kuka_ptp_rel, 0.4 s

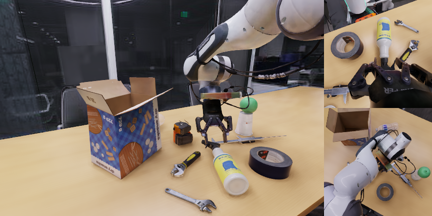R joints 18 35 -26 -92 21 89 8, 535 15 68, -52 20 -83, 38 93 -1, 70. Camera 65 438 400, 88 -37 -30, -39 -92 -2

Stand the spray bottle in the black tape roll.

PTP_REL {A1 1.43, A2 -1.40, A3 0.46, A4 -6.75, A5 0.30, A6 6.68, A7 -0.35}
GRIP(70.0)
